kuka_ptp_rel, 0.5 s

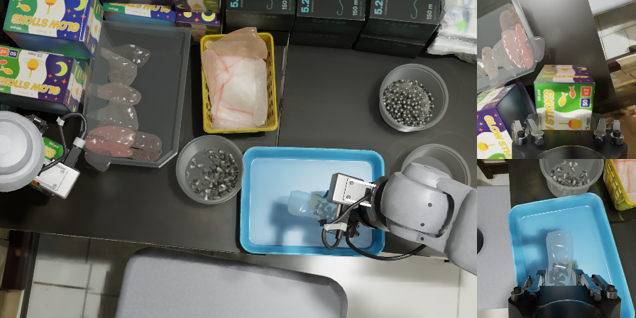R joints 7 36 -84 107 34 -33 -21, 317 -123 62, 2 31 -95, 100 -4 0, 38. L joints 46 -16 13 -124 39 31 79, 309 369 164, 13 24 -96, -95 30 -6, 73. Camera 157 -4 1268, 18 3 -98, 17 -98 0

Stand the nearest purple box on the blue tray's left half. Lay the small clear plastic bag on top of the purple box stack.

R: PTP_REL {A1 0.10, A2 -9.40, A3 5.67, A4 4.08, A5 27.46, A6 -7.59, A7 20.51}
R: GRIP(0.0)
L: PTP_REL {A1 -22.68, A2 -9.44, A3 24.47, A4 -5.81, A5 7.95, A6 -0.38, A7 7.57}
L: GRIP(32.0)
